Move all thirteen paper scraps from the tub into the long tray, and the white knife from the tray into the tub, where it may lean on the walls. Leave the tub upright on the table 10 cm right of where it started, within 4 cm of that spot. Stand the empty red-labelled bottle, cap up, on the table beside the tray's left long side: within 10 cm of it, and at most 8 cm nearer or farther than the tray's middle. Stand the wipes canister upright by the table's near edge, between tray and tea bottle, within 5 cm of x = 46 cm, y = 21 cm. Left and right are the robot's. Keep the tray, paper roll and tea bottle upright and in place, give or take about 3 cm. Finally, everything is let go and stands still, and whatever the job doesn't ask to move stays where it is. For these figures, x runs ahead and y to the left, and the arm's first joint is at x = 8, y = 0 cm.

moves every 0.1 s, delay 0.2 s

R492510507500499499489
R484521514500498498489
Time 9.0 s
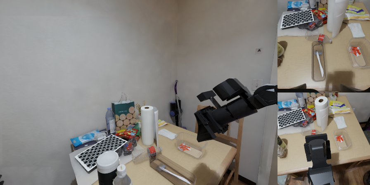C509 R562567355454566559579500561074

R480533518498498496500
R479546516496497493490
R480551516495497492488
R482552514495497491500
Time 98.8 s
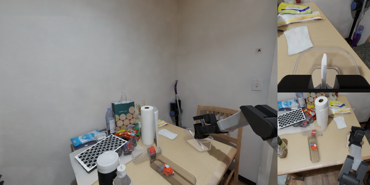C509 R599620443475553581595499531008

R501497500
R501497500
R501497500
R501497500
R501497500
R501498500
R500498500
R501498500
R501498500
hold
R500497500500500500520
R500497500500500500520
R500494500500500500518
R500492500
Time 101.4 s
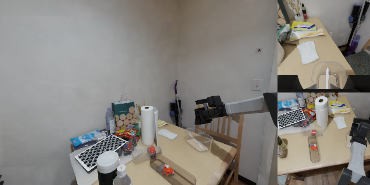C509 R594587433471549582594497534028

R466494465498493499500
R471491473499494499500
R470489472499494499500
R470492470499494499500
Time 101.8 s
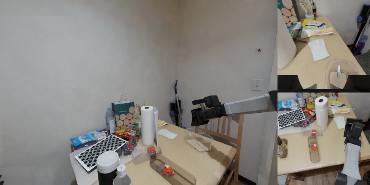C509 R584585425466550580591498541028

R466494465498493498500
R472496471498495498500
R472495471498495498500
R473495469498495498500
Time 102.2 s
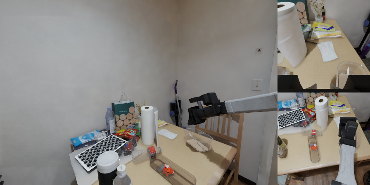C509 R575580418460549578588497547028

R469495465498494498500
R474496471499495499500
R474495472499495499500
R474497470498495498500
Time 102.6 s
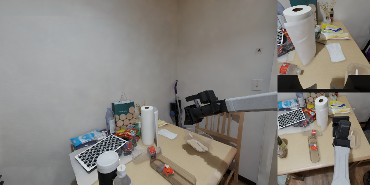C509 R566576410456548575585496553028

R469496465498494498500
R474498471498495498500
R476498471498495499500
R475499469498496498500
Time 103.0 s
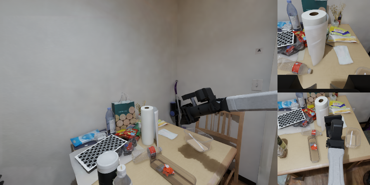C509 R557571403451548573581494559028

R470498465498495498500
R475499469498496499500
R477501470498496499506
R477504468498496498506
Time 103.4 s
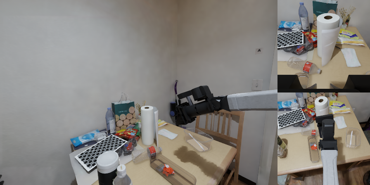C509 R548568394446547570577493564028

R473505463498494498500
R478506468498495498500
R479506468498496498506
R478508467498496497506
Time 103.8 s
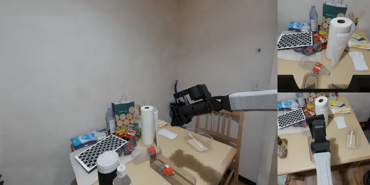C509 R539566386441547566572493569035

R473508462498495497500
R480509468498496498500
R481508469498496498507
R480508468498496497507
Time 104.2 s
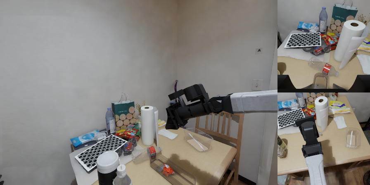C509 R530565377438547563567491573041

R474507463499494497500
R480506469499495498500
R480504470499496498505
R479504469499496498506
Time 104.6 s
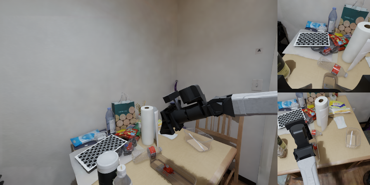C509 R522565367434547558562490578049

R474502464500495498500
R478501471500496499500
R478500473500496499506
R476499473500496499506
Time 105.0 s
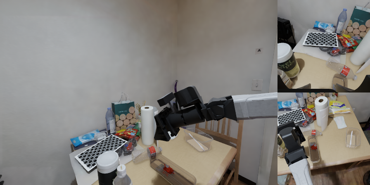C509 R515566358431548554556489582054

R470499468500495499500
R474502475500496499500
R474507475499496497507
R472509474499496496507
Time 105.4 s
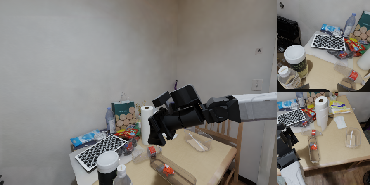C509 R508562348427545550551489585061

R468507470500495497500
R473507474500496498500
R478508478499497498505
R481508482499497497506
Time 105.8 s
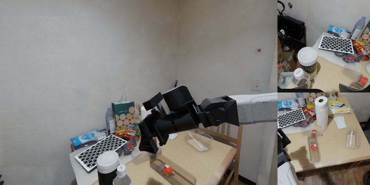C509 R499562340424546546546487588068

R481507483499497497500
R482508483499497497500
R485509485500498497500
R487510487499499497500
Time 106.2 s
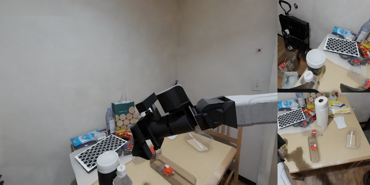C509 R495562335423546544543487589074

R489510488499499497500
R489509489
R489509489499499498500
R488509489500498498500
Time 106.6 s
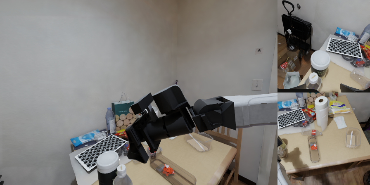C509 R492561333422546543541487590074

R490510490499498497500
R492510493
R494509494
R494510494
